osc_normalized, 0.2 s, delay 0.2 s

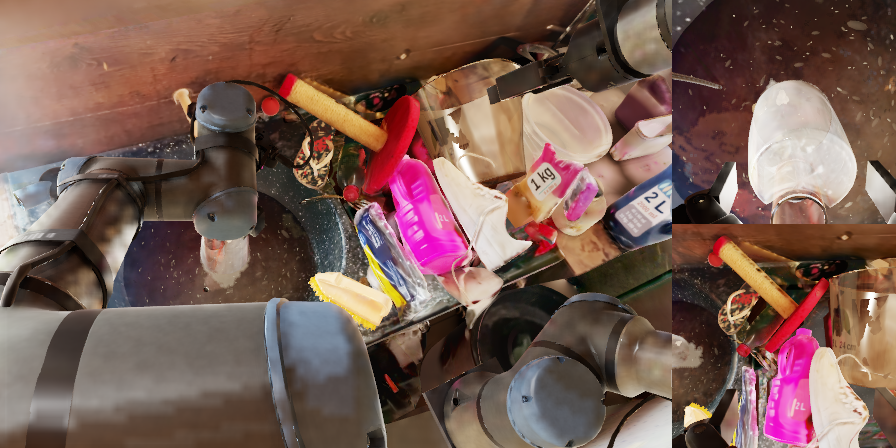R 371 -361 575, 45 -2 -89, -1 -100 2, 88. L 495 -9 195, -1 0 -100, -85 -53 1, 87. Camera 105 131 982, 35 -37 -86, -42 -88 21

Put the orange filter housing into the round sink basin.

[0.000, 0.000, 0.000, 0.000, 0.000, 0.000, -1.00, -0.001, 0.001, 0.069, 0.000, 0.000, 0.000, -1.00]
